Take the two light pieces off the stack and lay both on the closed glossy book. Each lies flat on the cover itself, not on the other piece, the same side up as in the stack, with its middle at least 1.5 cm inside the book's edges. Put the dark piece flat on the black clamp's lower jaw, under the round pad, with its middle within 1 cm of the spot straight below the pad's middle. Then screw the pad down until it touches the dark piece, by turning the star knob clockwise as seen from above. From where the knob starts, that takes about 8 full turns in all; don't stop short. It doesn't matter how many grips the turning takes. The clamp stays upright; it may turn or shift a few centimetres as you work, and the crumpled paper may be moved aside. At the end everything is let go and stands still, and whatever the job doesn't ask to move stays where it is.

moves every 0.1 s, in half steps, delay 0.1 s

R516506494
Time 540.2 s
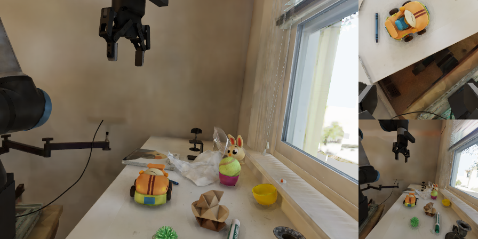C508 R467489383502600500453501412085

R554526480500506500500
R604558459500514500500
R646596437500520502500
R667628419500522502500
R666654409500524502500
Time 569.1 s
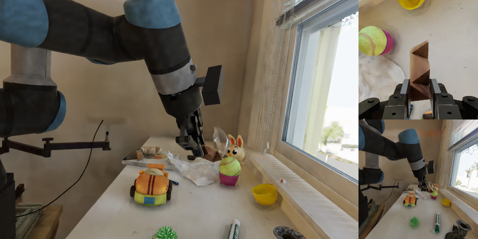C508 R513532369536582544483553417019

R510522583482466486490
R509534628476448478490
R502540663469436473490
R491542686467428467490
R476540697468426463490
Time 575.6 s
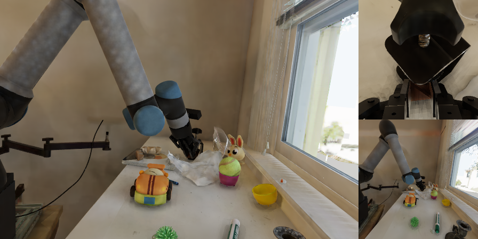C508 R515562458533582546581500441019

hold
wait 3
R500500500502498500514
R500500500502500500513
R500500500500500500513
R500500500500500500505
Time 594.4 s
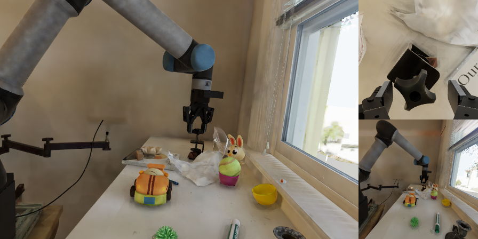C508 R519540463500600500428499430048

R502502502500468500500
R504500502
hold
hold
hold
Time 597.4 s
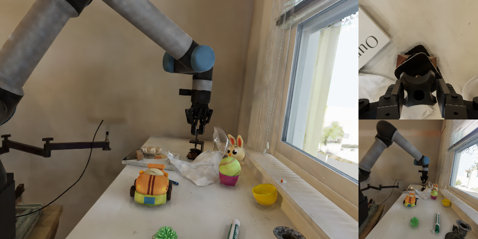C508 R520541463501600500587499549033

R494508501500630502490
R494508501500628502490
R494508501500628502490
R494508501500628502490
R494508501500630502490
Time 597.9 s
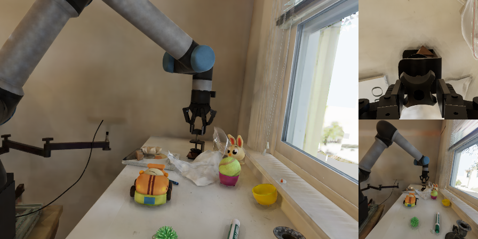C508 R520541463501600500586499450033

R494508501500630502490
R494508499500630502490
R494508499500628502490
R494508499500628502490
R496508498500630502490
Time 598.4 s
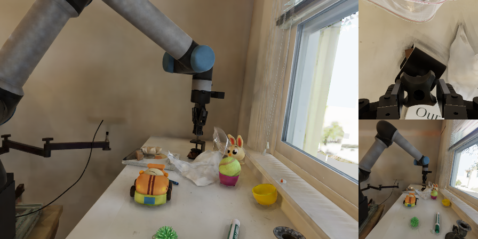C508 R520541463501600500500500400033

R496508498500630502490
R496508498500630502490
R496508498500628502490
R496508498500630502490
R496508498500630502490
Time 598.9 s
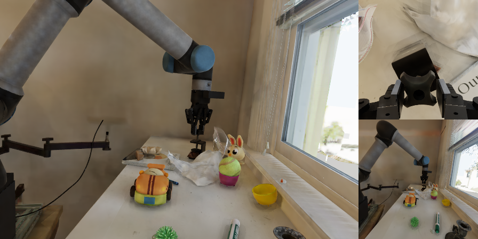C508 R520541463501600500414501450033

R496508498500630502490
R496508498500630502490
R496508498500630502490
R494508499500628502490
R494510499500628502490
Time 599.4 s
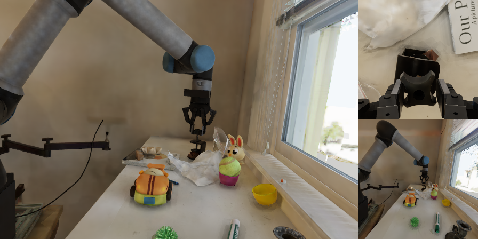C508 R520541463501600500413501550033

R494510499500628502490
R496508498500630502490
R494508499500630504490
R494508499500630504490
R494508499500630502490
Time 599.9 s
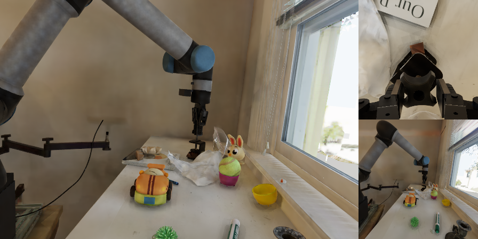C508 R520541463501600500499500600033

R494508499500630502490
R494508499500630502490
R494508499500628502490
R494508499500628502490
R494508501500628502490
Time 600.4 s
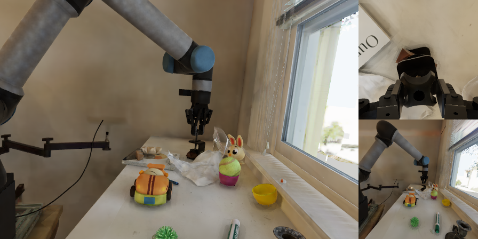C508 R520541463501600500586499551033

R494508501500630502490
R494508501500630502490
R494508501500630502490
R494508501500630502490
R494504501500582502524
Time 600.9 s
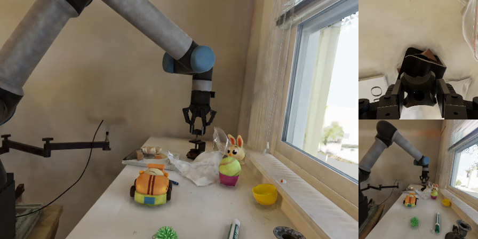C508 R520541463501600500587499451033

R494500499500532502524
R494500499500498502524
R496500498500500502516
R496500500
hold
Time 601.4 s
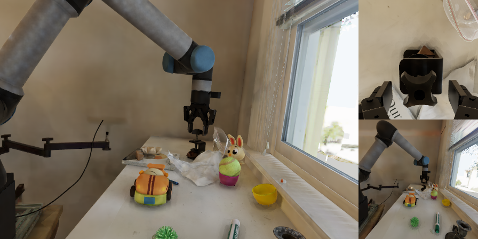C508 R520541463500600500579500439056

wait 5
R498500500500452500500
R498500500500406500500
R500498500500372500500
R500498500500374500500
R500498500500374500500
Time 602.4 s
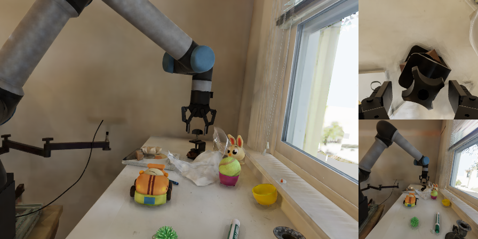C508 R519541463500600500600500502056

R500498500500374500500
R500498500500372500500
R502498500500374498500
R502498502500374498500
R502498502500374498500
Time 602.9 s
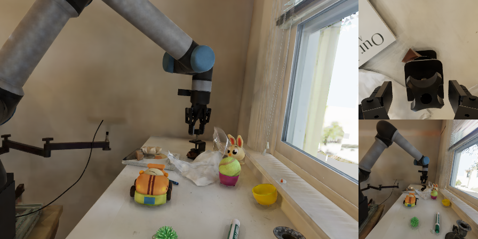C508 R519541463499600500551500586056

R502496502500372500500
R502498500500372500500
R502498500500374500500
R502500500500374500500
R504498502500374500500
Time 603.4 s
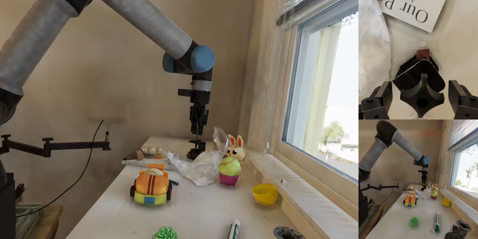C508 R519541463499600500453500588056

R504498500502372500500
R502500500502374500500
R502500500500374498500
R502498502500374498500
R504498502500372498500
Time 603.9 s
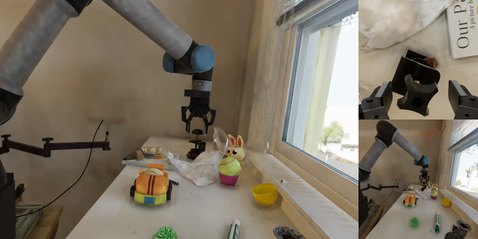C508 R519541463500600500400500506056

R502498500502374500500
R504498500500374500500
R504498500500374500500
R504498502500372498500
R502500502502374500500
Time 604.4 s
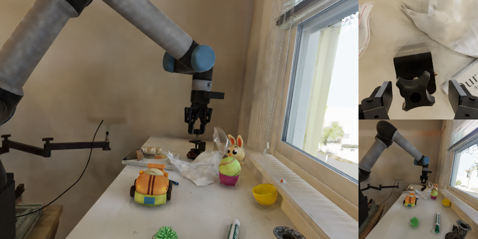C508 R519541463499600500443499418056

R502500500502374500500
R502498500500374500500
R502500500500372498500
R502498500500374498500
R502498500502374500500
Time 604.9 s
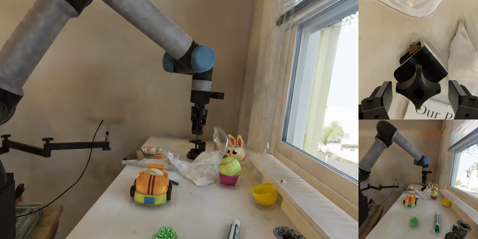C508 R519541463499600500540500408056

R504496502502374500500
R504496502502372498500
R504498500500372498500
R502498500500374498500
R502496500500374500500
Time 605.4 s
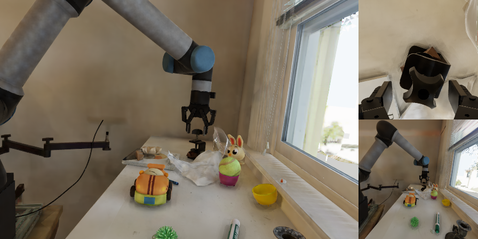C508 R519541463499600500599501486056

R502498502500374500500
R502498502500372498500
R502498502502374498500
R502498500502374500500
R504496500500374500500
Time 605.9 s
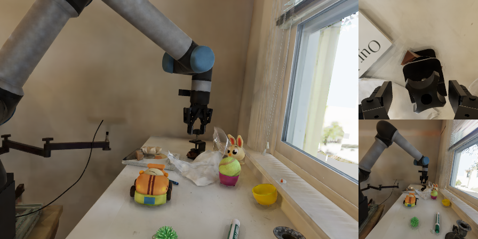C508 R519541463499600500564500577056

R504496500500372498500
R504498500500374498500
R502498502502374500500
R502498502500374500500
R504498502500372500500
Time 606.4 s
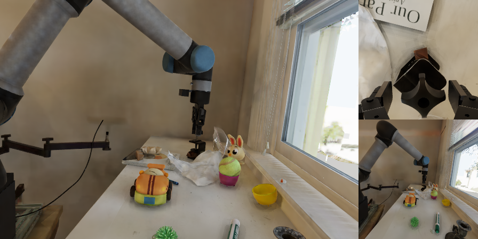C508 R519541463499600500467500594056

R504498500500374498500
R504498500502374500500
R502500500502374500500
R504498500500372500500
R502500500500374498500
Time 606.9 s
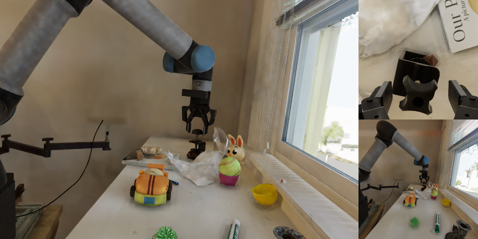C508 R519541463499600500402499521056

R502498500500374498500
R502500502502374500500
R504498502500372500491
R504498502500372498491
R502498500500420498493
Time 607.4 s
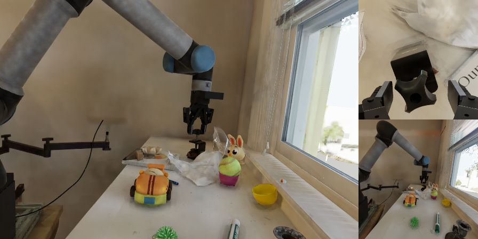C508 R519541463500600500431499428047

R502498500502468500500
hold
R504496500
R502496500
R502496500
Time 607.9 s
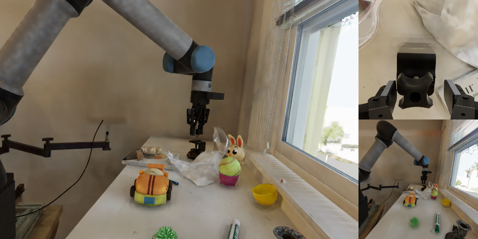C508 R519541463499600500442500419048

R502496500
R502498502
hold
R502498500500500498460
R502500500500500498460
R502500500500502500460
R500500500500502500470
R498504500500512500470
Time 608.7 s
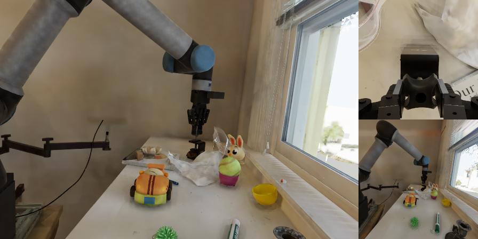C508 R520541463500600500441500419030

R498506500500520500470
R500506500500528500490
R500506500500564500490
R500506500500602500490
R498508500500630502490
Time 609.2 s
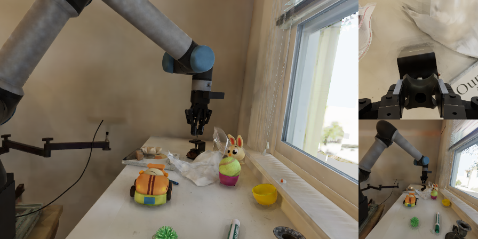C508 R520541463501600500414501448030

R498508500500630502490
R498508500500630502490
R498508500498628502490
R498508500498628502490
R498508498500630502490
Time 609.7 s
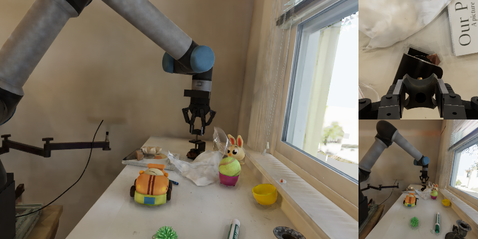C508 R520541463500600500412500548030

R498508498500630502490
R498508498500630502490
R498508498498628502490
R498508498500630502490
R498508498500630502490
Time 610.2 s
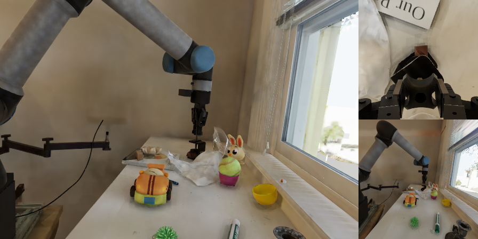C508 R520541463500600500497500600030

R498508498500630502490
R496508498498628502490
R496508498498628502490
R496508500500630502490
R498508500500630502490
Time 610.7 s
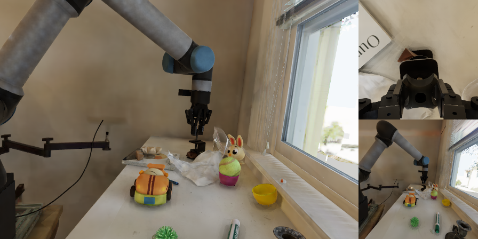C508 R520541463500600500585499553030

R498508500500630502490
R498508498500628502490
R496508498500628502490
R496508498500630502490
R496508498500630502490
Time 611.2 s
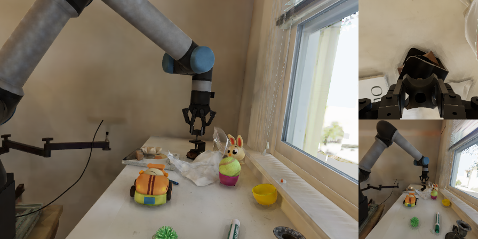C508 R520541463501600501588500453030

R496508498500630502490
R496508498500628502490
R496508498500630502490
R496508498500628502490
R496508498500630502490
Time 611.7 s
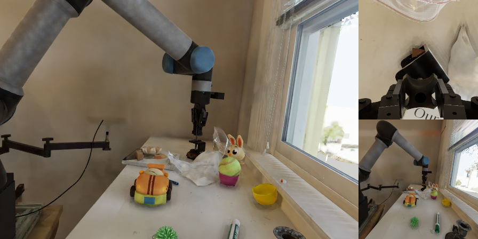C508 R520541463501600500503500400030

R496508498500628502490
R496508500500630502490
R496508500500628502490
R496508500500630502490
R496508498500628502490
